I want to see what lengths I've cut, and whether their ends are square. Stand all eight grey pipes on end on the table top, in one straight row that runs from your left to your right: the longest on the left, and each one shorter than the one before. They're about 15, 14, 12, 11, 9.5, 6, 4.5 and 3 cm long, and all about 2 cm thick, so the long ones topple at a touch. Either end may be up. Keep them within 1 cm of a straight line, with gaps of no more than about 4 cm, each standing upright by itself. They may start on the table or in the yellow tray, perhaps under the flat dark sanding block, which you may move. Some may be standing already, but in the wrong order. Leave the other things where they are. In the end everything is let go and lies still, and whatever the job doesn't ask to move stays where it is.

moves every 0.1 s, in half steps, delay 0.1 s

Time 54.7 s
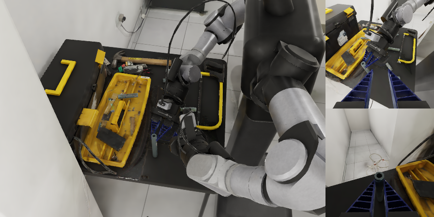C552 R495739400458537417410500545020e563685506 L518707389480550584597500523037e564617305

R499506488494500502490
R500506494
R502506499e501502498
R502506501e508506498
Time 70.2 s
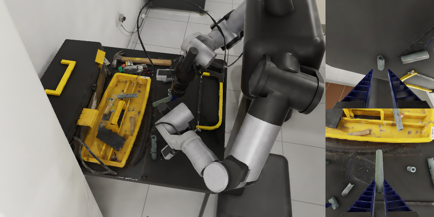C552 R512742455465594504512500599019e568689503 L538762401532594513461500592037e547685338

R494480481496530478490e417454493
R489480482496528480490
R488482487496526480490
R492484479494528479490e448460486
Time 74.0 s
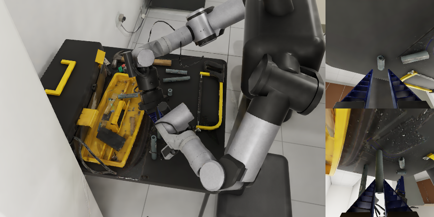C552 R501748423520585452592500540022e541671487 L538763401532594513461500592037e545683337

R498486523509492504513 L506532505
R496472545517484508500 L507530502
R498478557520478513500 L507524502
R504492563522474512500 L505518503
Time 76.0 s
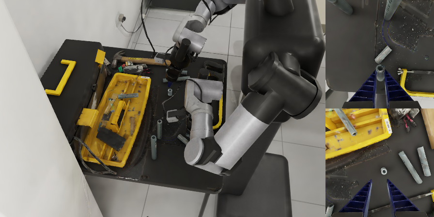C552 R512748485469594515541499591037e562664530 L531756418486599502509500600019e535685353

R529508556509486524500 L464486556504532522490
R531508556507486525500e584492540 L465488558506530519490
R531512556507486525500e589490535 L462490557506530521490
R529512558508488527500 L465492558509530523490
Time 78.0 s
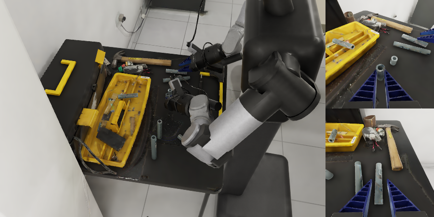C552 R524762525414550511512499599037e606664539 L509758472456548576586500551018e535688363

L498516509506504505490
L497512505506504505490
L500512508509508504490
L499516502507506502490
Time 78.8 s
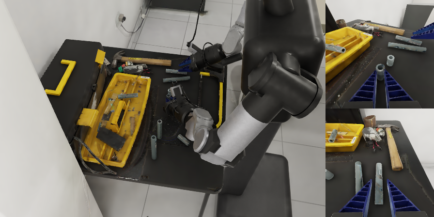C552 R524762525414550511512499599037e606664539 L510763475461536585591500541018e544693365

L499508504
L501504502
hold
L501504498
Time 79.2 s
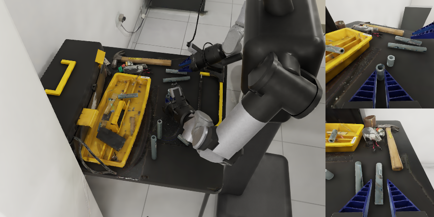C552 R524762525414550511512499599037e606664539 L509764476462534586592500540018e544693367

hold
hold
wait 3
R494514500 L501502498500502500520
R487528499 L501502498500502500520
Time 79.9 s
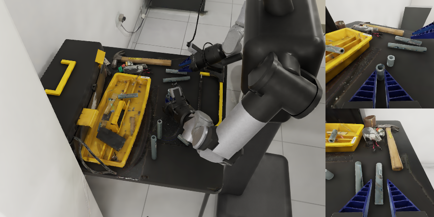C552 R523762525414550511512499599037e606665539 L510764476462534586592500540021e544693366

R488530501 L508482479501498502513
R491528505 L516460462
R495524504 L527458455506502498500
R496518501 L527460455508506500500
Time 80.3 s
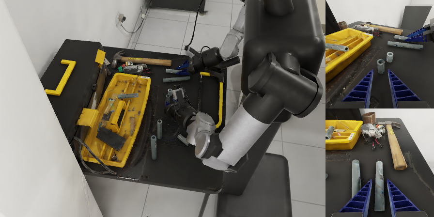C552 R521767525414550511512500599037e604669536 L512761470462534586592501540037e545693359

R498510501500500500471 L531474447506508500500
R500506500500500500471 L534480446506510500500
R501502502500500500484 L532486445504508501500
R502502501499500498490 L530486444505504503500
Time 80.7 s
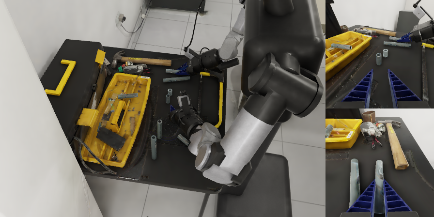C552 R520769525414549511512500599019e603671536 L518756458467531589594500535037e544688346

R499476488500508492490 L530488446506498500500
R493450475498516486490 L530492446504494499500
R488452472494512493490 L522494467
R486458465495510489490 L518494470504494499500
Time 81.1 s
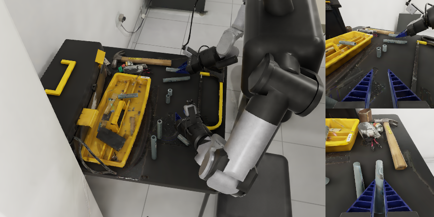C552 R520764523418555517520499598019e603667538 L523755447465528589593501537037e546685338

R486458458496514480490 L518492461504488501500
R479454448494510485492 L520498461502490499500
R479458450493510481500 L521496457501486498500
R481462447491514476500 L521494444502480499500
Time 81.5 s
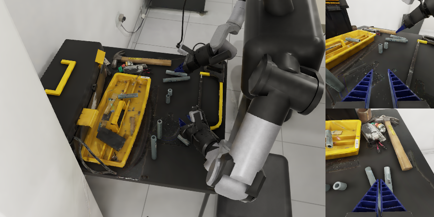C552 R518756515429567522529499596006e598665540 L526754439458527587590501544037e551684334

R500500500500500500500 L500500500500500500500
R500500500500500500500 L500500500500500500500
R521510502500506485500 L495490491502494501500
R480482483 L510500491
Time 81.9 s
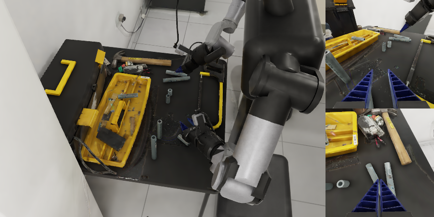C552 R518755512435572524533498594006e594665540 L527754435453527584588502548037e554684332

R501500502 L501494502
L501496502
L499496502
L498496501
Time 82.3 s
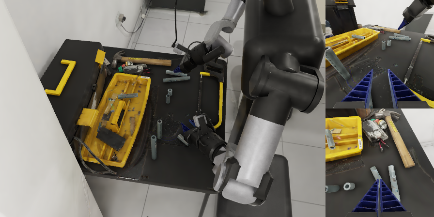C552 R517754511435572523533499594006e593664540 L528754434453528584587501549037e555684331

R501498518495502483500 L503492480500494500500
R498496536489504468500 L505488461499488498500
R479486535489502470532 L508498450496482495500
R485496527489500470532 L507504446494478493500
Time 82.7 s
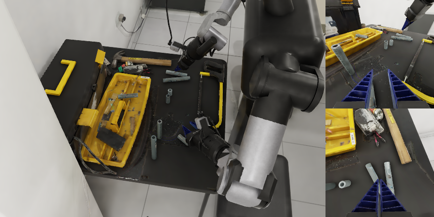C552 R519755515448583520535499594013e588658543 L528753429448529581584501554037e557682328

R487500520489498470518 L509514452494478493500
R489502520489498468500 L506522457494480493500
R490502517489498468500 L502524472496486495500
R489504520489498468500 L501526481497490497500
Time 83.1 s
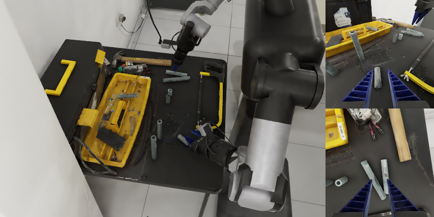C552 R518755518472595510533500594037e579651544 L529756419439534571576500565037e563682325

R492508515491496467500 L499522488497492497500
R492508517491498467500 L498520492497492497500
R496510514490496465500 L497512497
R495512518491496467500e444536456 L499508498
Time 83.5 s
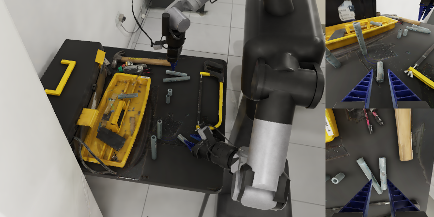C552 R518757520497600501529500596037e568652539 L529760417436537567572500569037e565683327

R495514512493498477500e457534460 L499504498
R496512507496500487500
R499510504497498490500
R499510504497498490500
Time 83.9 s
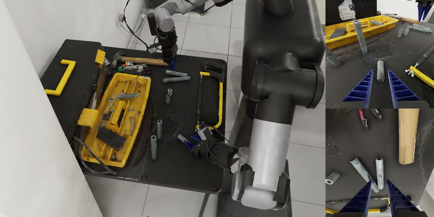C552 R518760522513599496527500596037e560657532 L529761417435537567572500570037e566683327

R501510502497498490500
R501510502500498492500
R501510504500498492500
R500506500
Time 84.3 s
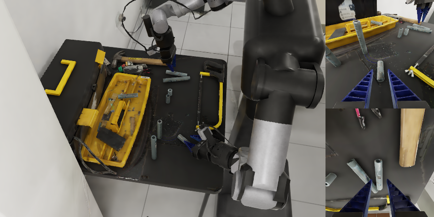C552 R518762523519598495525500597037e556660528 L529761417435537567572500570037e566683327

hold
hold
hold
R501514498
R503532495
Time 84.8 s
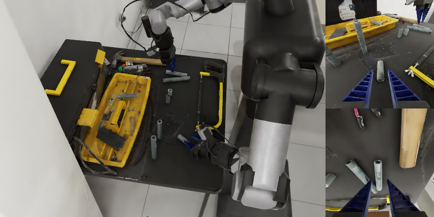C552 R518763523520598495525500597037e554661526 L529761417435537567572500570037e566683327

R503536497
R504532501
R502522501
R502516501
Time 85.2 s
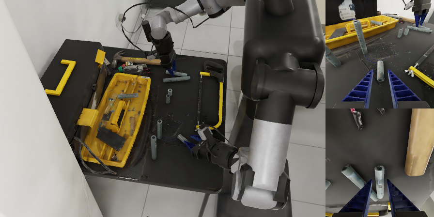C552 R518769522520598495525500597037e553664522 L529761417435537567572500570037e566683327

R501508502500500500470
R501506502500500500470
R501504498500498500484
R501504498501500502490
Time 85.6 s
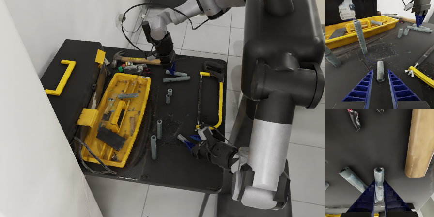C552 R518770523521598495525500597018e552665521 L529761417435537567572500570037e566683327

R501504498501500502490
R501504498498500501490
R502504499
R502504499
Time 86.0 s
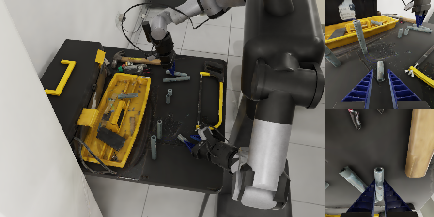C552 R518770523520598495525500597019e553665522 L529761417435537567572500570037e566683327

R501502498
R501500498
R502486499
R502472501
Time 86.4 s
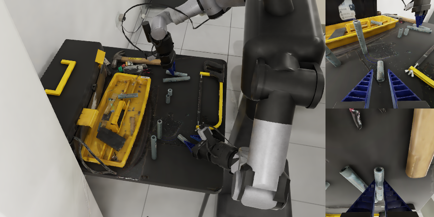C552 R518770522520598494525500597019e554664523 L529761417435537567572500570037e566683327

R496454487502492508490
R490440465505486517490
R489438449503480526490
R489438439502476529490
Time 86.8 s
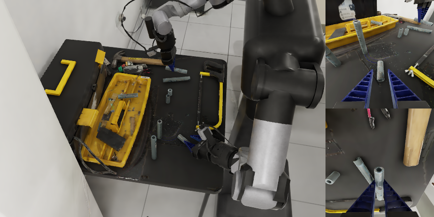C552 R517759519512599498520499598019e559657531 L529761417435537567572500570037e566683327

R489442434502476529490
R487448433501476531490e534484525
R489456434501476531490e533494520
R490460436498478530490
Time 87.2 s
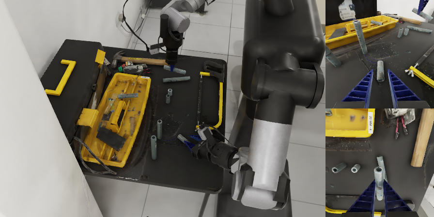C552 R514748507489599501504499600019e566651539 L529761417435537567572500570037e566683327

R487464435496478530490
R488470437498480530490
R489476432496480528490
R491482432494478529490
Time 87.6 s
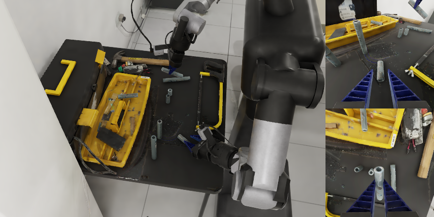C552 R510741494467594497489499599019e571651541 L529761417435537567572500570037e566683327

R491490432494478529490
R492496429491480527490
R494500427489480528490e533546491
R494504429489480528490e538552489
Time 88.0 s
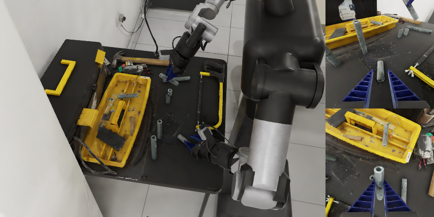C552 R507739480448584486474499596019e575656540 L529761417435537567572500570037e566683327

R494508429487480529490
R493510431487480529490
R496518437488482524490
R496520437486484525490
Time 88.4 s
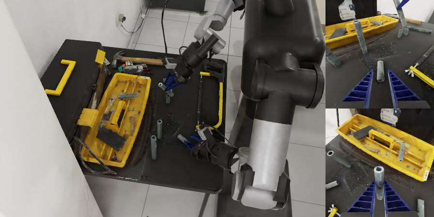C552 R504739465433569471459499591019e582667537 L529761417435537567572500570037e566683327

R496522437485484527490
R497522438484484525490
R495524441482484524490
R495526445482484524490
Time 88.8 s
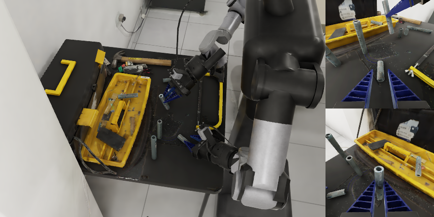C552 R503743450426549454447500585019e591677530 L529761417435537567572500570037e566683327

R499522473491492513490
R498520480493496510490
R495514468488490516490
R499524473489492512490
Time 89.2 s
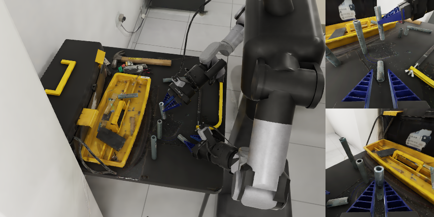C552 R502746441425535443440500580019e599687520 L529761417435537567572500570037e566683327

R495518491494496508490
R498516492495496506490
R498516492495494506490
R498514492495494506490
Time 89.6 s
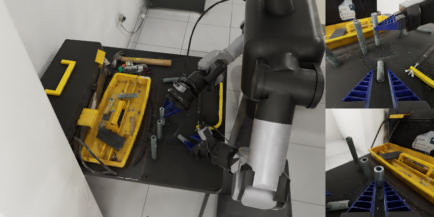C552 R502749437426527438435500576019e604692509 L529761417435537567572500570037e566683327

R499512496497496503490
R499512496499496502490
R499510496499496502490
R497508497497496503490
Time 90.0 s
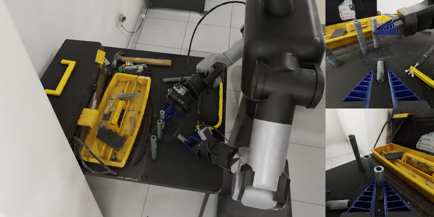C552 R502752436428524434433500574019e603694505 L529761417435537567572500570037e566683327

R498508494497496505490
R497504497
hold
hold
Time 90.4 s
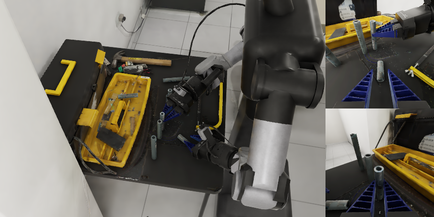C552 R502753435429521433431500572019e602695503 L529761417435537567572500570037e566684327

hold
hold
R501500502500500500520 L497520503
R501500502500500500520 L491538507500498500500
R512488519501504498514 L490538507
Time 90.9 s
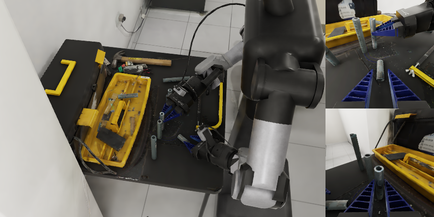C552 R502753435429521433431500572030e603695503 L529763417435537566571500570037e566685329

R526476538503510495500 L493534506
R533480549503512495500 L495524504
R533484551503510497500 L499514502
R529492558503510497500 L499506502500500500470
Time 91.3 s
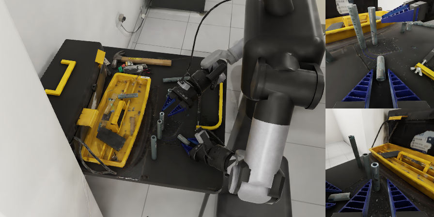C552 R506750443425524438436500577038e610692509 L527769418434537566571500571037e565688333

R529494558503510495500 L501502502500500500470
R530498560503510495500 L500500500500500500484
R528500561501512498500 L500500500500500500489
R529500558503512497500 L500498500500502500489
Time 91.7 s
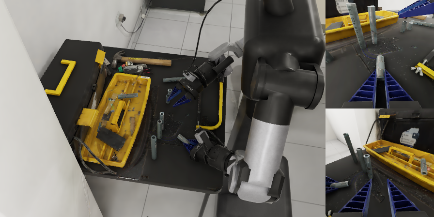C552 R512749456422528444442500582038e619687513 L527770419434537566571500571018e565688334

R530502560503510497500 L500496500500502500489
R526502561503510497500 L496474495488502489490
R528506563503512495500 L491454490477504478490
R528504561503510495500 L481436491478504473490
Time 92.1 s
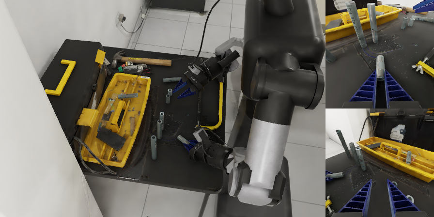C552 R518749469418531452449500586038e627682513 L527768417438546563572502570018e563685330

R528504561503510497500 L475436493478506473490
R526504561503512497500 L469438492478504475490
R528506561503514495500 L464440492476502476490
R528504561502514493500 L473450500476498476490
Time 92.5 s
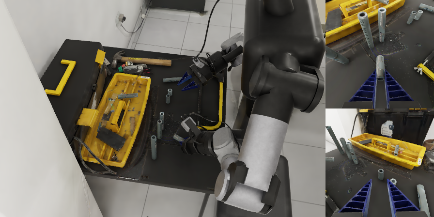C552 R523750482415534459457500590038e633678513 L522758412451570552573500568019e551673322

R528504561502516493500 L473456506477494478490
R528506561504518491500 L480466516479488479490
R528506561505520488500 L481468526482482482490e450514556
R524510562504522486500 L490476532484478482490e463528565
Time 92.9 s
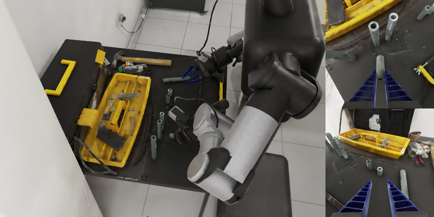C552 R529752495413540471468500595038e638674513 L518752412462586534567500574019e535669329

R523514560504522486500 L491482534486474481490
R520518555503518489500 L493488535489472482490
R516524549500512494500 L492490538489470484490
R509528539501508496500 L497496540491468482490
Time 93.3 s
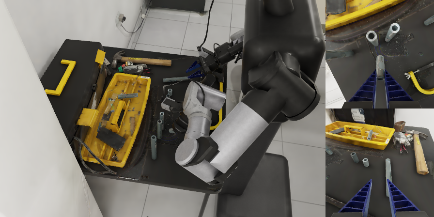C552 R533755507414548484482500598038e641671513 L518749419471594517551500586018e528675344

R504528528501506496500 L497496540493468483490
R501522518 L498498538493466483490
R501518512 L499500540493466483490
R498512509 L497502540496466485490
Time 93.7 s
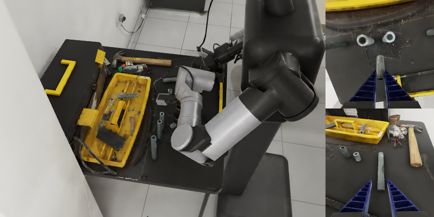C552 R534760512414550487485500599038e639673513 L519749427482598506528500596018e526679360

R500508506 L497504540497466484490e484492554
L497504538499466482490e481484549
L491504540499466484490
L491504542499464484490
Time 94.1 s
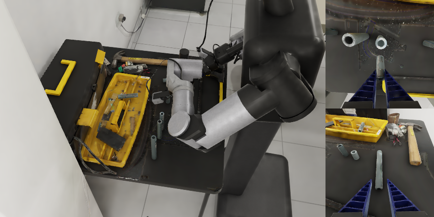C552 R534762513414550487485500599038e638674513 L519750435495600501503500600019e524679371

L493506541501466483490
L491506540503466482490e489484532
L488506539504464484490e485480527
L479508537504466486490
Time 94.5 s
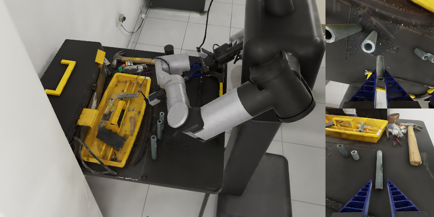C552 R534762513414550487485500599038e638674513 L519751444508600502477499597019e523678379

L484510538506466484490
L479510537506464484490
L479510537508464483490
L477512536510464485490
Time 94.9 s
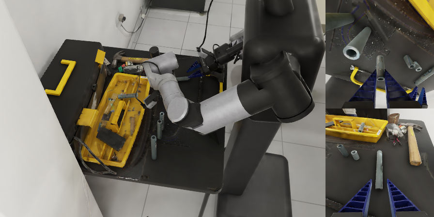C552 R534762513414550487485500599038e638674513 L516753452518598510453500588019e523677384

L476514534511464487490e497492511
L479518529509466487490e496494507
L474518520506474492490
L485514519507478494490
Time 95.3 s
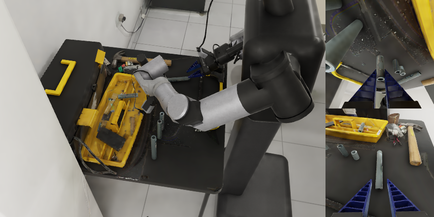C552 R534762513414550487485500599038e638674513 L511756459524595522433500574019e524676387

L489514513505482494490
L493516506503486497490
L495514506503490497490
L495510504503492497490e494496495
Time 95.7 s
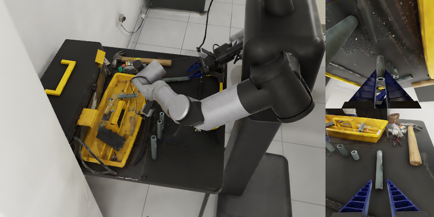C552 R534762513414550487485500599038e638674513 L509760461524593528425500566019e525677387

L495508506504492499490e492494494
L491512498501492502490
L494510502502492499490
L496510501501494498490
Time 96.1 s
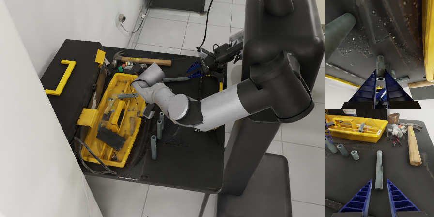C552 R534762513414550487485500599038e638674513 L508761462523592531421499561019e524677387

L498504501
hold
hold
hold
